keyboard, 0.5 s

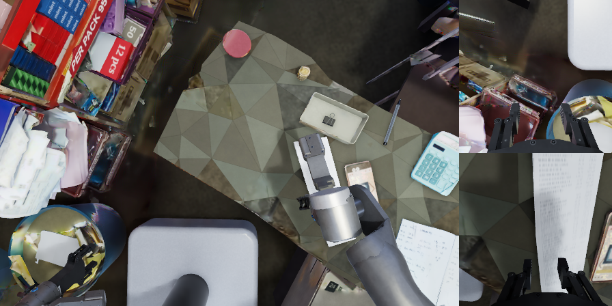R 158 795 -75, 9 100 2, 96 -9 27, 31. L -417 913 -250, 26 90 34, -7 37 -93, 49. Camera 1504, -5 100 3, 100 5 0

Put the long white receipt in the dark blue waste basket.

R> d1 f35 s1 x1
